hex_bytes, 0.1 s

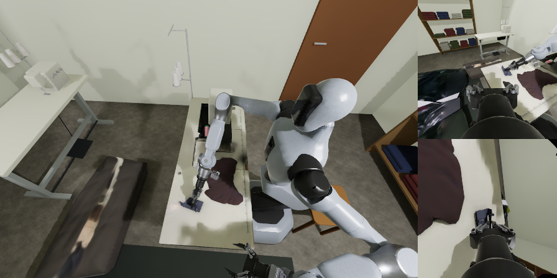R -96 1072 309, -32 56 -76, -24 -83 -51, 9. L 88 867 53, -72 60 36, 44 -1 90, 90. Camera 1152, 0 80 61, 100 0 0

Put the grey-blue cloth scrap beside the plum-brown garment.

7FF807805800800800FFF800800800800800800000
